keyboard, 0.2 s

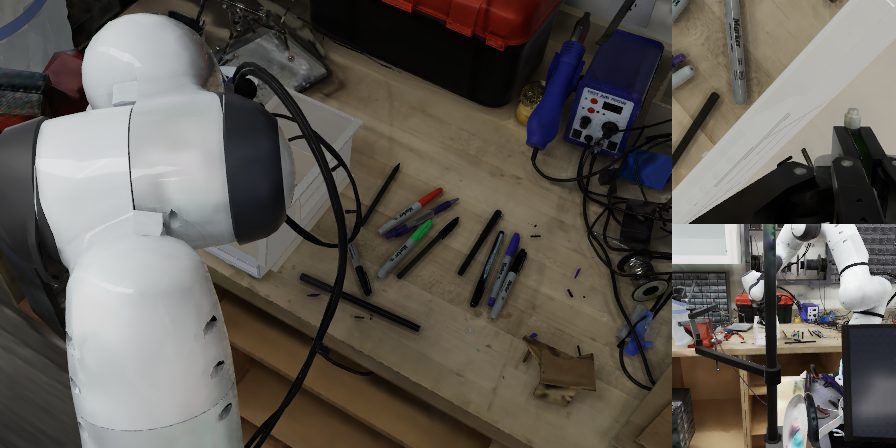R -97 982 811, 40 92 -1, -90 39 -16, 7. Camera 1072, 0 79 62, 100 0 0

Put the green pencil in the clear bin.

> f21 x7
